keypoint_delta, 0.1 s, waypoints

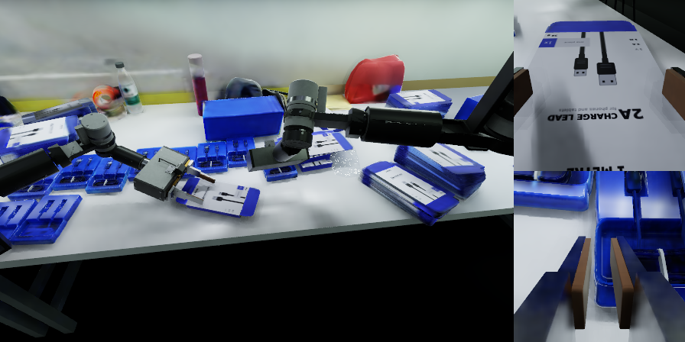R 31 487 550, -15 77 63, 97 0 23, 10. L -142 496 458, 92 31 -25, -26 1 -96, 74. Base. Camera 536, 0 68 73, 100 0 0

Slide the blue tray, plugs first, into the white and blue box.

R496510517493500498502500501 L501500500498500495500500504 B500500500
